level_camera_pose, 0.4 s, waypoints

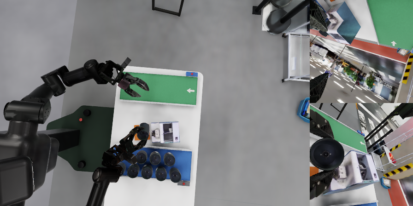R -61 1106 -88, 70 51 49, 23 49 -84, 69. L -49 1011 118, 80 33 -51, 49 -84 24, 94. Camera 1283, -1 100 8, 100 1 0
R485777228570551549523549416069 L488753279580533449549416524094

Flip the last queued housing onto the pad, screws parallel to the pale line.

R480790226571569512506511401028 L488754281580533450550417525094
